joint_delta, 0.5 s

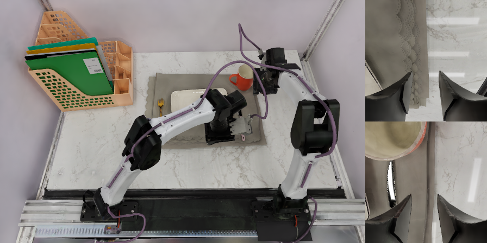R joints 2 113 90 -37 0 2, 465 -278 88, 50 5 -87, 3 -100 -4, 39. L joints -57 130 121 -72 4 32, 251 -65 91, 1 -15 -99, -100 -2 -1, 39. Camera -161 20 950, 49 2 -87, 0 -100 -2

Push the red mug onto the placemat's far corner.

R465336427405506467501 L557313330493503508501
